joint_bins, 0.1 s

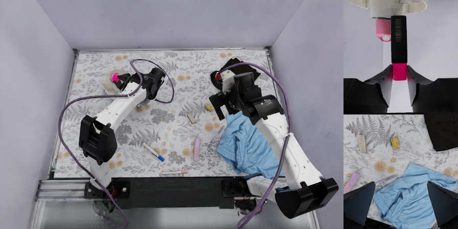R joints 16 80 76 -51 -2 -15, 319 -215 191, 54 18 -82, 49 -86 12, 93. L joints -30 119 103 -68 -58 90, 438 242 199, 47 71 -52, -86 50 -10, 25. Camera 4 9 896, 37 0 -93, -1 -100 -1

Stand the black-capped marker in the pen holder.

128 128 128 128 128 128 255 128 130 124 134 128 128 0
